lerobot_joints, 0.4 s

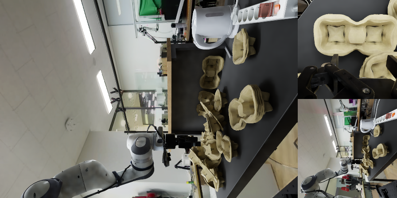R joints 10 6 9 -141 -3 146 68, 459 154 152, 0 0 -100, 74 67 0, 81. Camera -30 -588 298, 73 68 11, 7 9 -99
{"j1.pos": 9.6, "j2.pos": 5.7, "j3.pos": 9.0, "j4.pos": -140.7, "j5.pos": -2.7, "j6.pos": 146.3, "j7.pos": 68.4, "grip.pos": 92}

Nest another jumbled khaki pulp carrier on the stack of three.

{"j1.pos": 10.0, "j2.pos": 10.2, "j3.pos": 9.0, "j4.pos": -141.2, "j5.pos": -4.5, "j6.pos": 151.2, "j7.pos": 70.3, "grip.pos": 93}
